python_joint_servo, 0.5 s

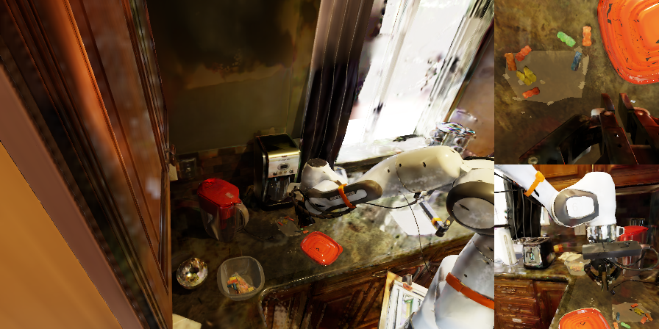R joints -5 -1 -11 -134 -2 137 -70, 499 -149 113, 4 -2 -100, -81 59 -5, 11. Camera 303 596 922, 45 -70 -56, -84 -54 0
arm.servo_j([-0.086, -0.022, -0.200, -2.336, -0.028, 2.395, -1.224])
arm.gripper.move(0.011)

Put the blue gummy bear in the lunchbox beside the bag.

arm.servo_j([-0.121, 0.233, -0.248, -2.169, 0.069, 2.423, -1.032])
arm.gripper.move(0.029)
